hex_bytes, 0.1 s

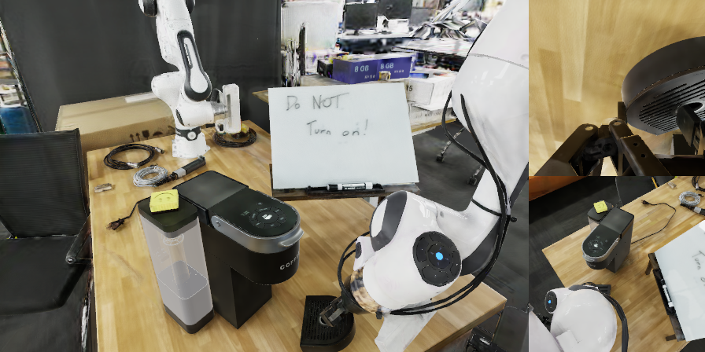R 134 602 489, -24 85 47, -78 12 -62, 50. Camera 669, -2 48 88, 100 4 0

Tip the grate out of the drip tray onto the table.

7FD7987DF86D85E752DFE
